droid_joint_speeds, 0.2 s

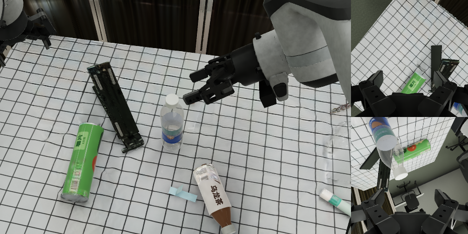R joints 13 11 -4 -121 64 106 34, 499 24 272, -20 84 -51, -92 3 40, 85. L joints 0 -16 11 -136 12 131 -80, 491 369 328, 19 15 -97, 62 -78 0, 85. Camera 81 -12 864, 50 8 -86, 16 -99 0

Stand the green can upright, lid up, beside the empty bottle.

[0.28, 0.13, 0.14, 0.60, -0.50, -0.22, 1.82, 0.00, 0.00, 0.00, 0.00, 0.00, 0.00, 0.00, 0.00, 0.00]
